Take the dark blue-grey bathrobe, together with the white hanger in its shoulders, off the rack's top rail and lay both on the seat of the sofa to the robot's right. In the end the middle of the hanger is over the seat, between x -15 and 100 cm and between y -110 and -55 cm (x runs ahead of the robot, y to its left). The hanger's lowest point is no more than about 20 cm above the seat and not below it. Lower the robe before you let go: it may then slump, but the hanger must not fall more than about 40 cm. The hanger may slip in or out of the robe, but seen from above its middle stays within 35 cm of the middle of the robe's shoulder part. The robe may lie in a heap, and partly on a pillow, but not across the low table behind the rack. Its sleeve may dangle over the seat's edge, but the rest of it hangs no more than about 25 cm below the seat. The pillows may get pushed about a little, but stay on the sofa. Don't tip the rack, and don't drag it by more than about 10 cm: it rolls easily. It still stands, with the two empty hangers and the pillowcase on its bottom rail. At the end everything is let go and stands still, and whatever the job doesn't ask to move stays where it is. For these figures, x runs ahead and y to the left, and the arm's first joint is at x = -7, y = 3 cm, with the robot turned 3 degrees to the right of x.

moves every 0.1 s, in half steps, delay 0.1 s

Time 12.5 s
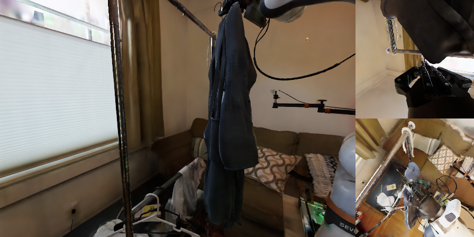C510 R551407440441504581419499441005e652467316

R555486459508530501496
R547484464510526501496
R541484466510522501496
R536486471510520501496
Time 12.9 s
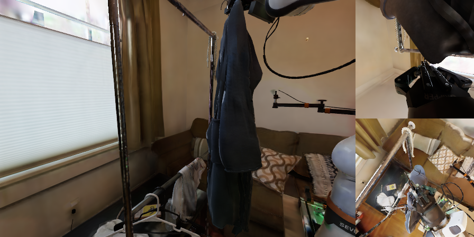C510 R557407436451504587413499451005e649470307

R532486473510518501496
R530486475510518501496
R526484476510516501496
R524484478510516499496
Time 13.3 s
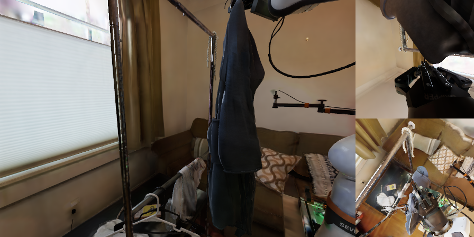C510 R560407435455503589410498455005e647472303

R524484478510516499496
R520484480510514499496
R517484483510510499496
R513486485510508501496
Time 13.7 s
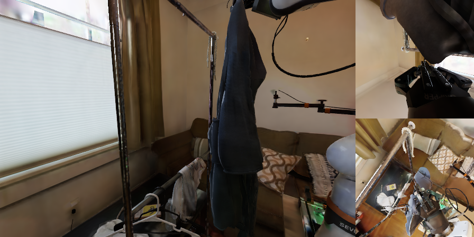C510 R562407433458504591409499458005e646473301

R511486487510508501496
R509486489510508501496
R509484489510508499496
R507484489510506499496
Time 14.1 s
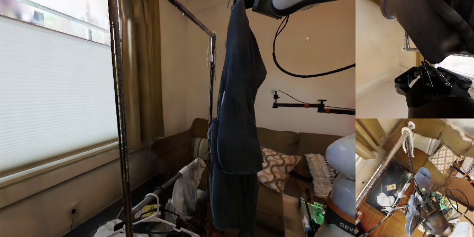C510 R562406433460503592408499460005e645474299

R505488492508504499496
R504492496
R500496500
R498498504
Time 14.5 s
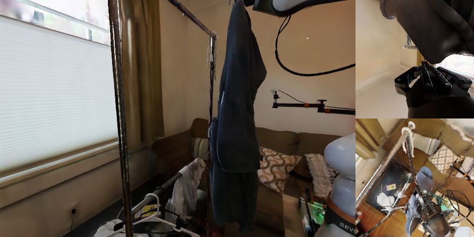C510 R564405431462500593407501462005e644475298

R498498504
R498498504
R498498502
R498498502
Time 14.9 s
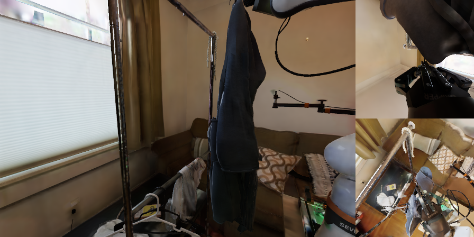C510 R563405432462500593407500462005e644475298

R498498502
R498498502
R498498502
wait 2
R500496500
R500496500
R505496508
R509496515
R523496536500504498496
R533498555500506496496
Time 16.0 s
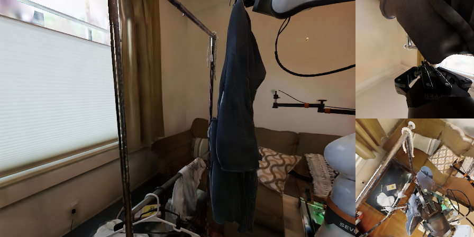C510 R564405433462500593407500462005e643474299

R542498573501510494496
R547496584503512492496
R549494586503512492496
R551492586503512492496
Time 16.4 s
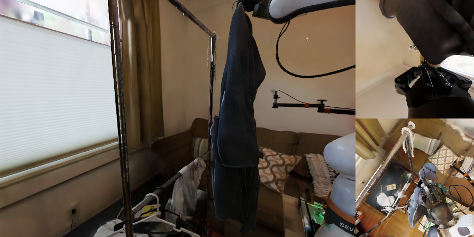C510 R572406444468500595405500468005e642472303

R551490586503512492496
R549490584503512490496
R535490563503508492496
R533490563503508492496
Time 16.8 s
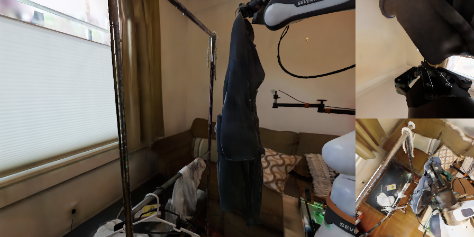C510 R580406457474500596404502474005e640468309

R536490565503508492496
R540490575503510492496
R533490561503508492496
R532490568503508490496
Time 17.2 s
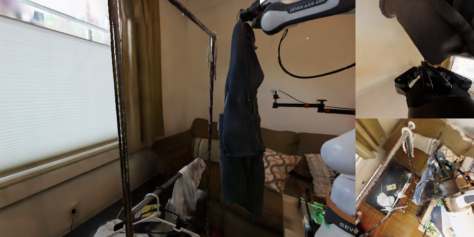C510 R587406467478500598402503478005e638466314

R530490572503506490496
R531490580503506490496
R524490566503504492496
R520490571503504490496
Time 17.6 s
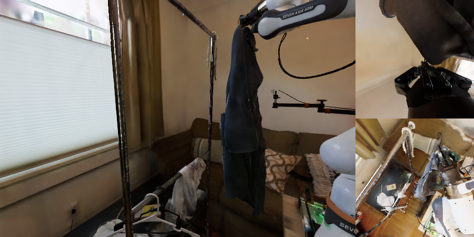C510 R592407478482500598402506482005e636463322

R517490577503502490496
R517490585503502490496
R512488569503500490496
R506488574503498490496
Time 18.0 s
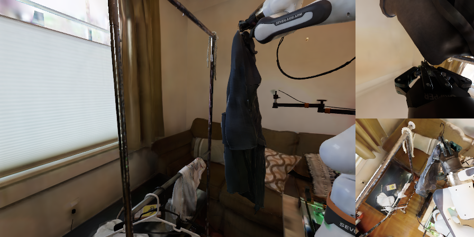C510 R597408489484501599402508484005e636462331

R500488576503496490496
R497488585503494492496
R490488569503494492496
R484488574503492492496
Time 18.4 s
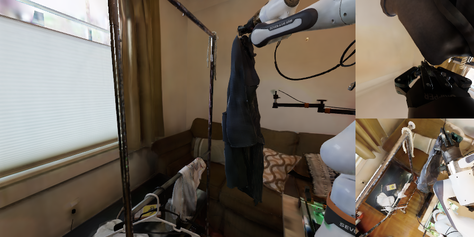C510 R600409501484501599402511485005e635461341

R478488578503490492496
R479488586503488492496
R478486568503490494496
R474486572503490494496
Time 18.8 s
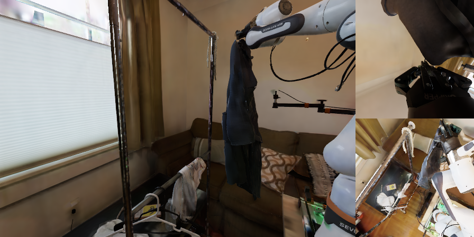C510 R601410512482501598402513482005e634461351

R472486577505490492496
R473486585505488492496
R474486568503490492496
R470492573503488492496
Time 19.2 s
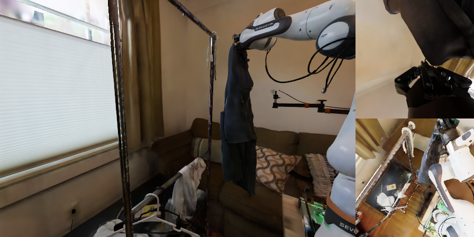C510 R601411525479500598403515480005e630464364

R468498575501486490495
R467502583499482488495
R467512587499480488495
R465518589499478488495
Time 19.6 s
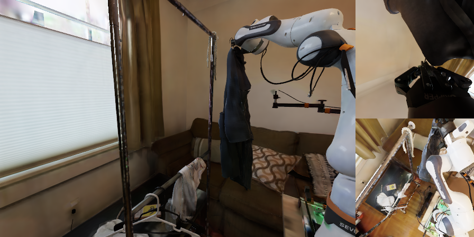C510 R600414535476501597405518476005e627467374

R466512567501480490495
R461520559499476488495
R454528552499472488495
R453518532499472490495
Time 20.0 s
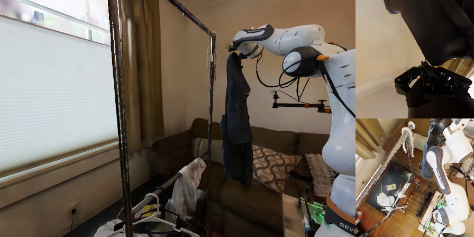C510 R600421549470504595407522470005e626475388

R450528526499470490495
R444540521497466488495
R445530509499470488495
R442540505497468488495
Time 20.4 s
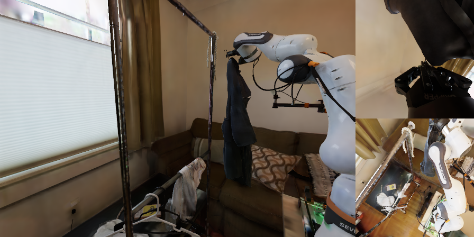C510 R598430555462508592411525461005e627480395

R438548503497466488495
R440538497497468488495
R442548499495468488495
R440556499495466488495
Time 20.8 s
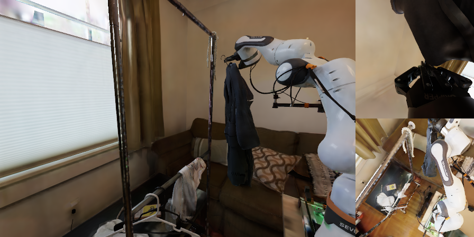C510 R596439559455513588416528453005e628483398

R441540493495470492495
R441548493495470492495
R439554493493468493495
R437552489494468495495
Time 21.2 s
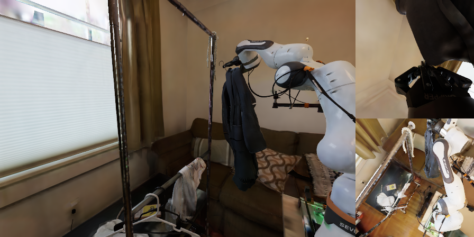C510 R595448562450518585421529447005e630485401

R439558489492468495495
R441562489492468497495
R439558487492468497496
R443560487492470497496
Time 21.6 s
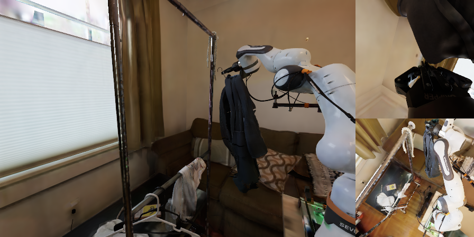C510 R594463565444526579427529438005e631488404

R445562487490472499496
R445554485490474499495
R449556486490476501495
R453562488488478501496
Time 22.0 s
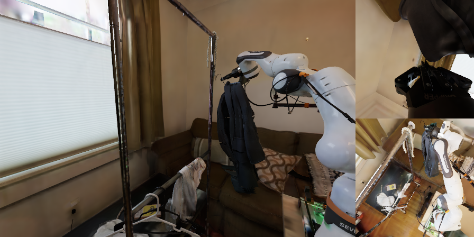C510 R594476567441532574430527433005e632492407

R455560488488480501496
R461564491488484501496
R465566493486486499496
R467568493486488499496
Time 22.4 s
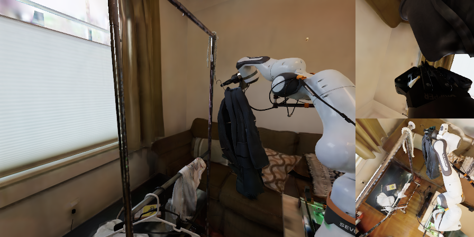C510 R595488570441537572431523431005e633495409

R465548487488488499496
R473564490484492499496
R479576494482494500496
R484586497478498500496
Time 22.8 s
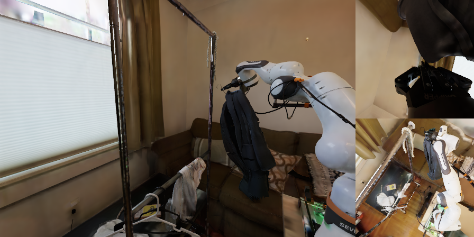C510 R598495572442540571431522432005e633497411

R477568494480498502496
R477568494480500502496
R478564496482504504496
R480568500482508504496
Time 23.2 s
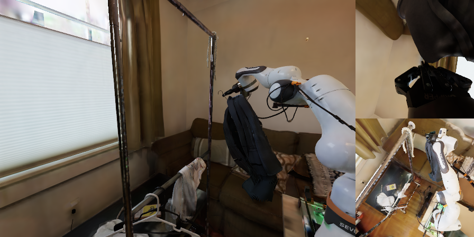C510 R603509575446546571428518433005e634501414

R474554498486506503496
R476560500486508503496
R478564502486512505496
R482572505484516505496
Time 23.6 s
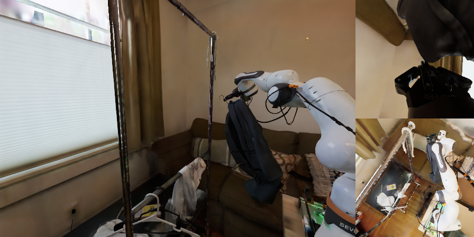C510 R607520579452549572423515438005e634505415

R476558500486512505496
R476560502487514507496
R480564504487518507496
R487572507487522509496
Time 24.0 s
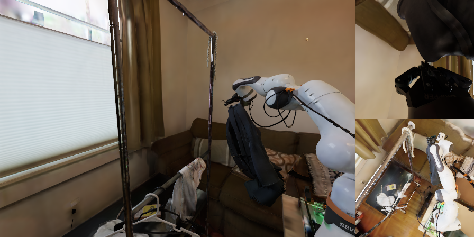C510 R611529582458551575417512445005e633508417

R480558502489516507496
R480562504491520509496
R484564505491524509496
R489570509491528511496
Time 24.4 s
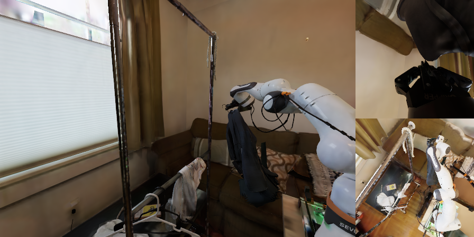C510 R615541585468553579410508458005e631513419

R491580509491532511496
R493588511491536513496
R489572507491530513496
R487570507493534513496
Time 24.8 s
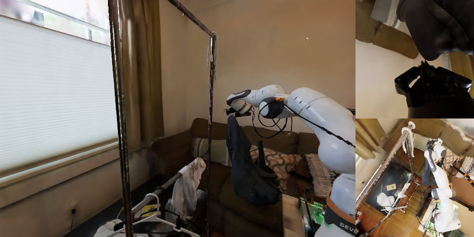C510 R619553588481553582403504475005e627519421

R491568507495540514496
R492570505499546516496
R492574503501550516496
R492578501504552518496
